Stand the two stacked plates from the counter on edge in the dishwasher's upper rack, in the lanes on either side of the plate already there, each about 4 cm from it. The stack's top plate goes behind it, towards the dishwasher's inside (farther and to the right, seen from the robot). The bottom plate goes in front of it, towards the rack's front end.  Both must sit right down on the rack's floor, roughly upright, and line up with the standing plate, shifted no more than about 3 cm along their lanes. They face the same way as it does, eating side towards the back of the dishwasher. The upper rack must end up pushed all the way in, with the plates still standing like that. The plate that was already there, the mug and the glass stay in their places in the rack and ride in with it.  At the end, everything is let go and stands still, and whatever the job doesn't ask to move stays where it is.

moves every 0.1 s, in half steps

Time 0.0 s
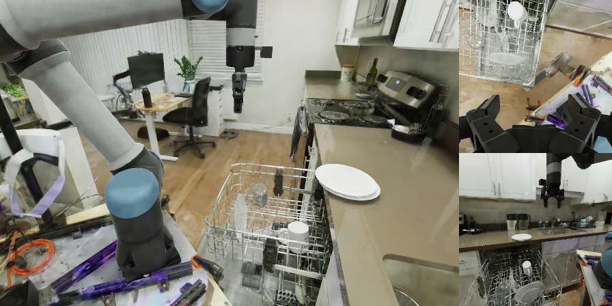C527 R508546405498600498491498400085

R509506504499494498460
R518510505499486498460
R542524514496468498460
R558536517493454497463
R582550524492438495478
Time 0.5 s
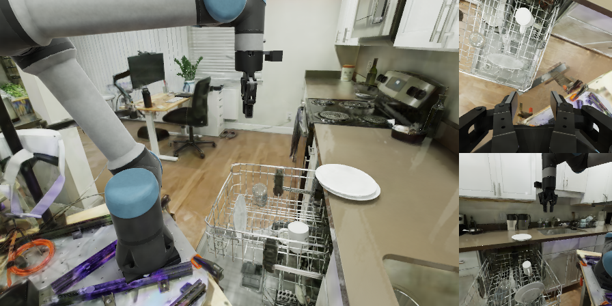C527 R516550407502600495512495401037

R590556526491432494489
R596562531491426494500
R594562532490426495500
R595562530490426495500
R595560530490426495500
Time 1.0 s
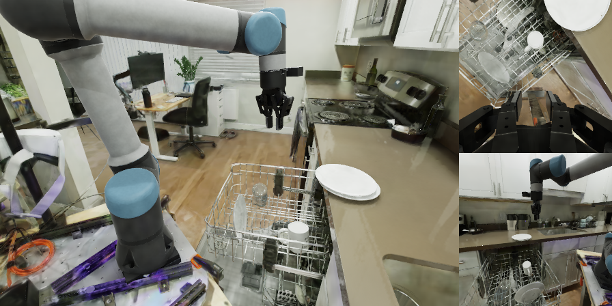C527 R539562414511599492563487424032

R595560530491426494500
R594562532490426495500
R587554528491434494500
R577548524492440495500
R553534516495458496500
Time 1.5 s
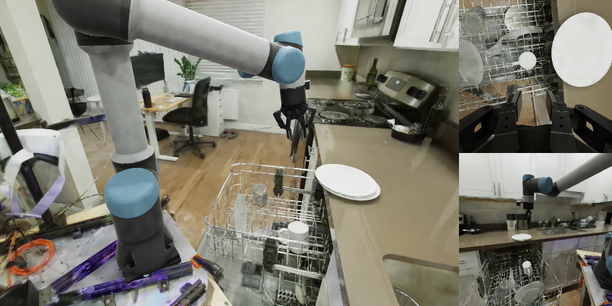C527 R558573420520598494592479466032

R536526512496470498500
R515512505497488499500
R506508501
hold
R498504501
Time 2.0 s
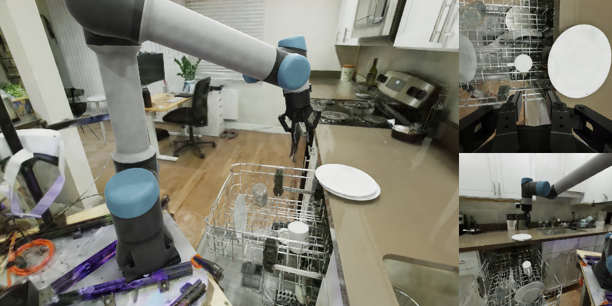C527 R562576421521597494594478475032

R498504501
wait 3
R502508503497502495500
R505514508495504489500
R514532517487510473500
R521546525483514459500
R527562535476520444500
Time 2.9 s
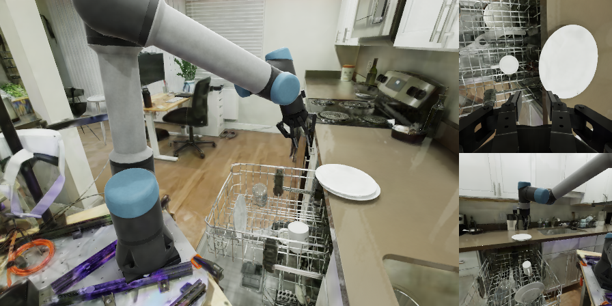C527 R565582424539591484586458471032

R529568538473522439500
R531572542470522434500
R530572540470522434500
R528566537474520441500
R523560533477520449500
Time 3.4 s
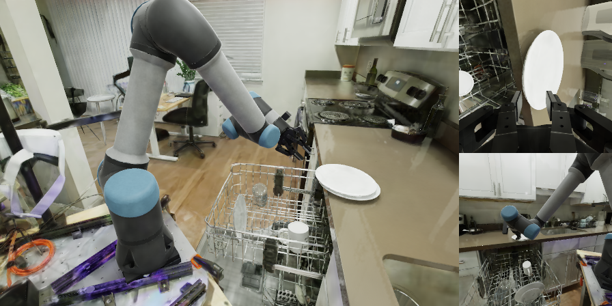C527 R572597433571556458550417474032

R518540524483514463500
R511526517488508474500
R505510508495502489500
R503504505
hold
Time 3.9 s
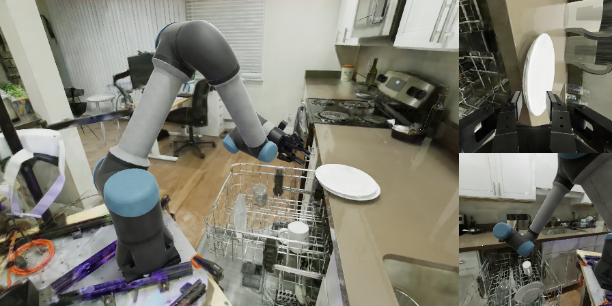C527 R574601436576542451536409478032

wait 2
R507506503500504500500
R513514501500508500500
R528530503500518500500
R540542503500524500500
R545542500502524499500
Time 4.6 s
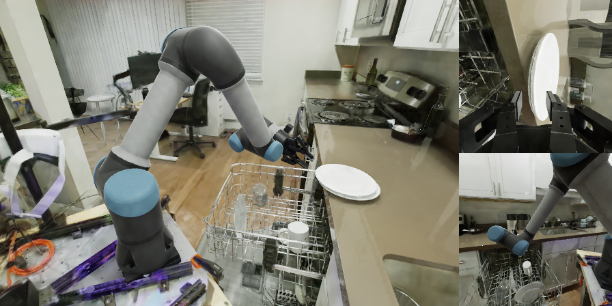C527 R579607437570542443533409474032

R539536494502520499500
R530520488500510500500
R525510484499506498500
R522502479
R519502478
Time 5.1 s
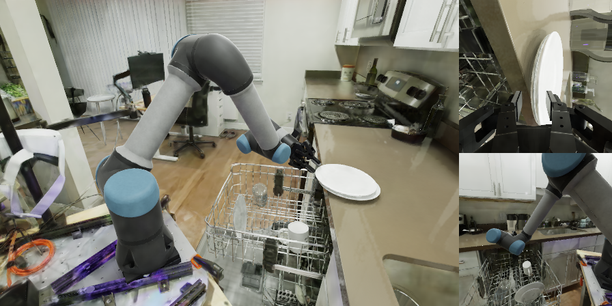C527 R585610434567542438531409472032

R517500482
R513500487
R506502491
R503502493
R502502496
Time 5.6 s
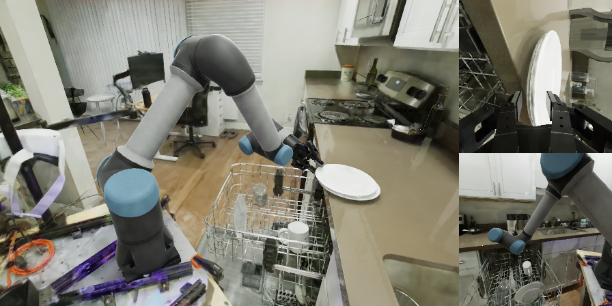C527 R587610433567542438531409472032

R502502496
R502502496
R501502497
hold
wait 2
R499502498501500502468
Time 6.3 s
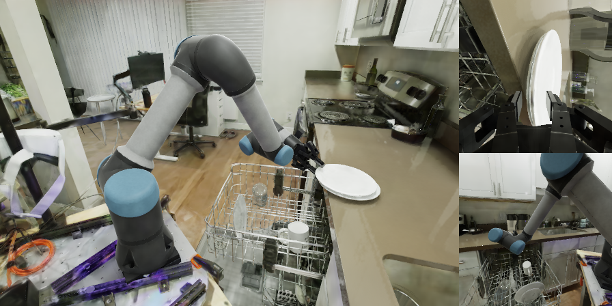C527 R587610432567542438531409472031

R499502498501500502468
R500500500500500500470
R500496500499500498484
R500498500500500500495
R498498501500500500494
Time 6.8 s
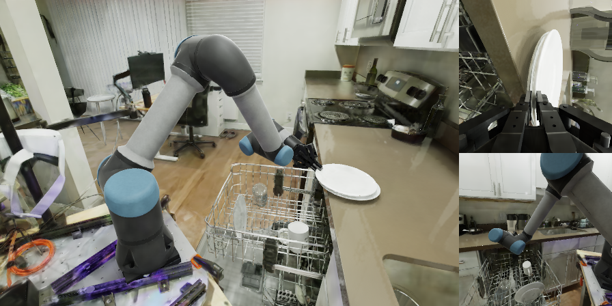C527 R587611432566542438531409472006

R501498502500500500494
hold
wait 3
R498492501
R498484501
R489464502
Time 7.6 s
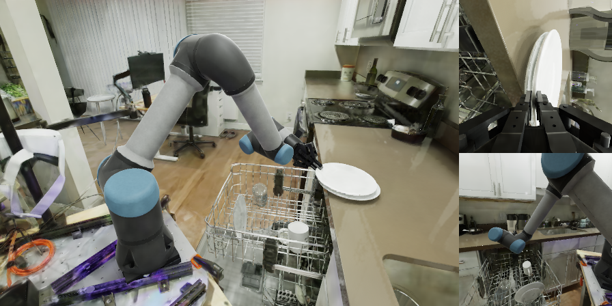C527 R587609432566542438531409472006

R481448503501498502494
R453434509503494505494
R431432511505490508494
R397438516509484511494
R377444519510482512494
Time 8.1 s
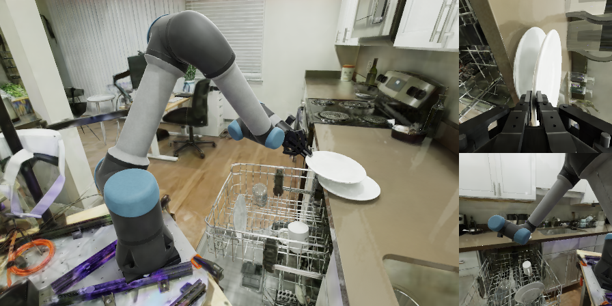C527 R573596434568548444538412471006

R360450523511478514494
R358452522511478514494
R361462520514478522494
R364468518517478527494
R375482513521478541494
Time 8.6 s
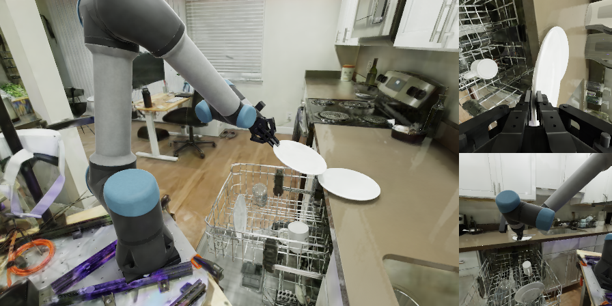C527 R542587439566565462557424469006

R382492509526478548494
R399514505530478562494
R410530503531478568494
R429558500530480573494
R442576499529484574494
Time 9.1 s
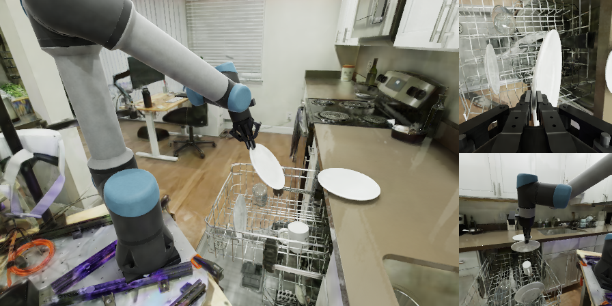C527 R521594441529595490590469469005

R460606497526488574494
R468620499522490571494
R477618498518492557494
R480602499513494546494
R487570499508498528494
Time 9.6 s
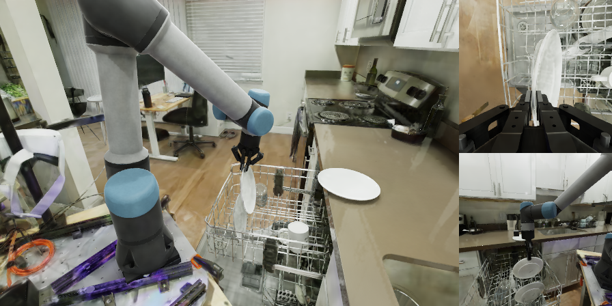C527 R515617441483598505595517474005

R491550501504498517494
R497522499
R499512498
hold
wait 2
R499512498
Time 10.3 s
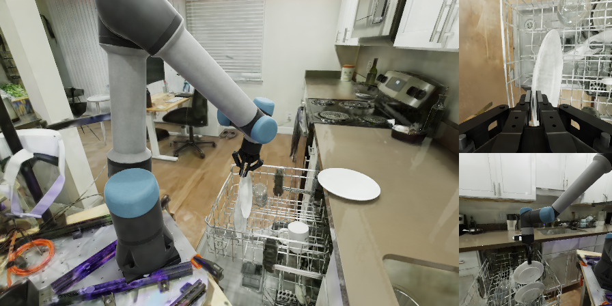C527 R515622441479598506594522475005

R502520499
R506544498498500501494
R510560496
R511574495
R511572495
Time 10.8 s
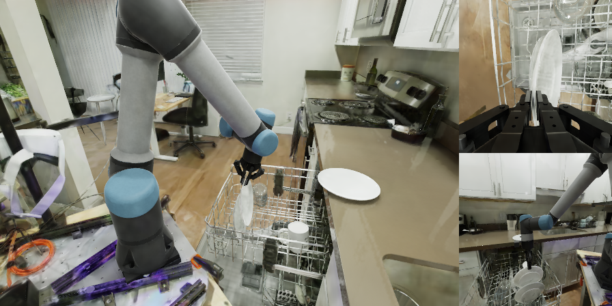C527 R516633440479598505594522475005

R511572495
R511572495
R511568495
R510562496
R507548496
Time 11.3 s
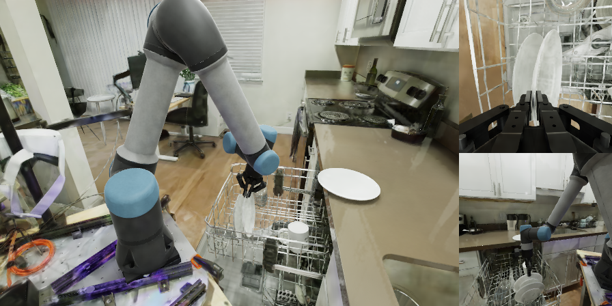C527 R519648440479598505594522475005

R504540495
R502526496
R501518497
R502508499
R500504500
